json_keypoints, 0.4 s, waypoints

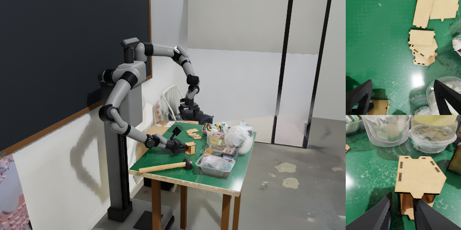R 383 -92 33, 71 62 -33, 66 -75 -1, 26. L 336 116 141, -1 1 -100, 76 65 0, 75. Camera 873 -1652 832, -32 88 -34, 94 34 0
{"right": {"points": [297.8, -167.5, 72.5, 367.9, -75.3, 33.4, 397.9, -109.6, 33.1]}, "left": {"points": [337.5, 115.4, 261.3, 372.0, 147.4, 141.1, 300.0, 85.2, 141.5]}}

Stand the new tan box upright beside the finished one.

{"right": {"points": [297.8, -167.6, 73.1, 376.2, -85.1, 33.9, 389.4, -100.1, 33.7]}, "left": {"points": [336.3, 115.9, 262.2, 371.7, 147.6, 142.1, 298.8, 85.3, 142.4]}}
